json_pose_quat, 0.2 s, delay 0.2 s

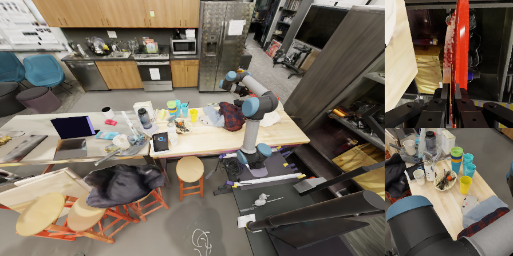R -43 -478 317, -91 36 -21, -20 8 98, 3. Camera 662 436 980, -11 -65 -75, -99 16 0
{"arm": {"position": [-0.043, -0.478, 0.317], "rotation": [0.353, 0.439, -0.643, -0.518], "gripper": 0.003}}

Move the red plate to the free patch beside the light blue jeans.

{"arm": {"position": [0.128, -0.462, 0.299], "rotation": [0.440, 0.553, -0.553, -0.442], "gripper": 0.000}}
